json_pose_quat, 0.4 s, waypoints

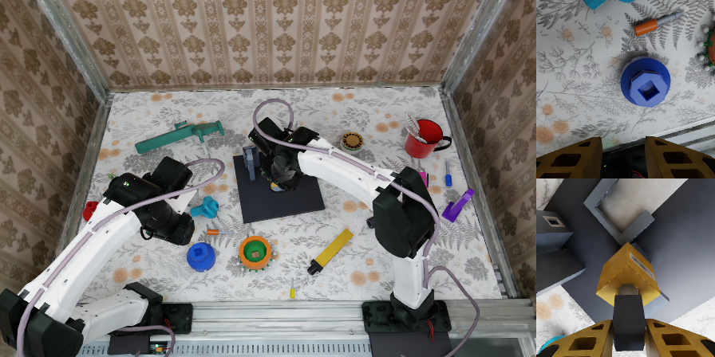R 328 -7 117, 29 12 -95, -51 -82 -26, 18. L 160 224 163, 11 -4 -99, -32 -95 0, 25. Camera -161 0 965, 50 2 -87, 0 -100 -2
{"right": {"position": [0.328, -0.007, 0.117], "rotation": [0.101, -0.946, 0.285, -0.121], "gripper": 0.018}, "left": {"position": [0.160, 0.224, 0.163], "rotation": [0.010, 0.985, -0.163, 0.059], "gripper": 0.025}}

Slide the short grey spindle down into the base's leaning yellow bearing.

{"right": {"position": [0.329, -0.005, 0.117], "rotation": [0.062, -0.943, 0.298, -0.133], "gripper": 0.016}, "left": {"position": [0.160, 0.224, 0.164], "rotation": [0.011, 0.985, -0.163, 0.059]}}
